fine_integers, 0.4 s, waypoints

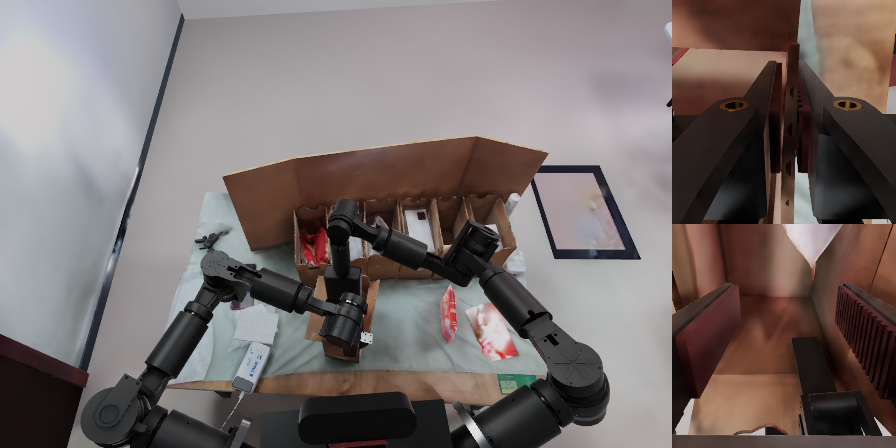R 308 -14 146, -28 -3 -96, -20 -98 9, 55. L 235 -19 115, 0 1 -100, -98 19 0, 5. Camera -102 14 1300, 55 -1 -84, -6 -100 -3
30850,-1354,14618,30342,-3206,-4239,5534,23538,-1930,11502,-19954,24188,81,549

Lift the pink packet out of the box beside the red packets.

30525,-1736,10380,30330,-3180,-4255,5629,23410,-2089,11695,-19922,24262,55,0
